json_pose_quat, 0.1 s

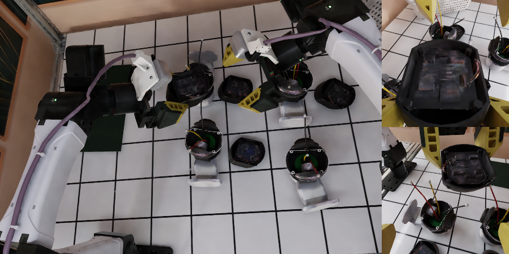R 332 47 255, -31 85 -42, 94 34 -1, 91. L 314 165 248, 35 -77 -53, -91 -41 0, 60. Camera -10 -20 877, 36 22 -91, 8 -98 -20
{"right": {"position": [0.332, 0.047, 0.255], "rotation": [0.442, -0.485, -0.689, -0.308], "gripper": 0.091}, "left": {"position": [0.314, 0.165, 0.248], "rotation": [0.263, 0.733, -0.476, 0.408], "gripper": 0.060}}

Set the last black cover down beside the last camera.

{"right": {"gripper": 0.092}, "left": {"position": [0.295, 0.153, 0.256], "rotation": [0.288, 0.711, -0.495, 0.409], "gripper": 0.041}}
